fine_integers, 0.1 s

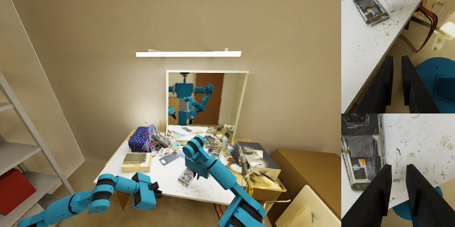R 517 -159 70, 10 -7 -99, -63 -78 0, 17. L 403 56 88, 24 -62 -75, -93 -36 0, 10. Base. Camera 51 -2 724, 90 0 -44, 0 -100 0
51740,-15908,7026,29221,-10320,1788,1657,40339,5589,8794,21480,-14800,8206,1003,0,0,0

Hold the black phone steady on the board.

51727,-15894,7022,29244,-10311,1776,1577,40338,5608,8778,21493,-14803,8198,953,988,88,37
